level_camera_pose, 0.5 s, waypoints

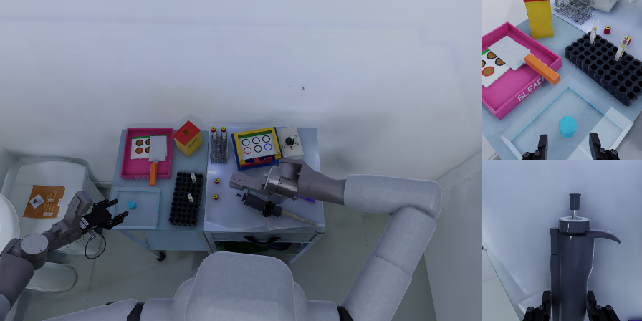R 91 1100 314, -8 100 1, 35 2 94, 37. L -380 1032 290, 58 57 57, 70 0 -71, 47. Camera 1134, 0 92 40, 100 0 0
R523775329492600501535502594037 L405758323558557557570500429047

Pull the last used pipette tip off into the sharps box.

R524779330493600502535500594000 L405758323559557557570500428048
